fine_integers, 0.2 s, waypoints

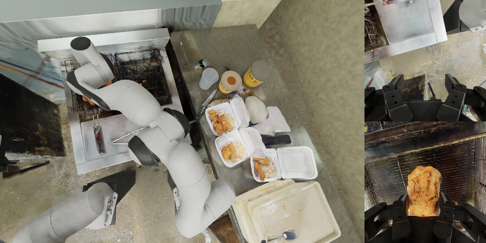R 619 246 99, 2 11 -99, -100 -3 -2, 47. L 236 428 326, 0 0 -100, -100 4 0, 66. Camera 186 -65 965, 22 -16 -96, -5 -99 15
61948,24633,9879,-21918,21220,902,4678,23643,42829,32614,21751,-22607,41,6635

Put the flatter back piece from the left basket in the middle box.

62070,24713,13065,-21875,21187,875,4702,23721,42917,32549,21805,-22552,-34,6580
